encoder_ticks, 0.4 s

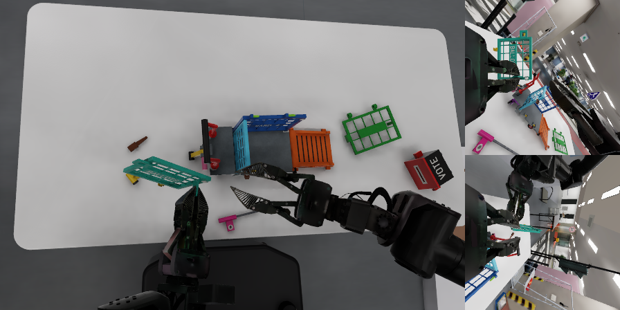R joints -26 -53 59 -126 -33 7 10, 349 73 234, 30 93 -21, 95 -28 14, 27. L joints -23 67 -91 -136 20 14 71, 333 150 154, 97 -15 -21, -24 -83 -51, 4. Camera 300 194 843, 15 -18 -97, -3 -98 18
1756,1449,2721,614,1673,2132,2166,27,1788,2806,1018,505,2278,2203,2855,4

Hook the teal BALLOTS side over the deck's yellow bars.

1767,1472,2719,671,1634,2086,2218,28,1792,2754,992,571,2160,2182,2871,0
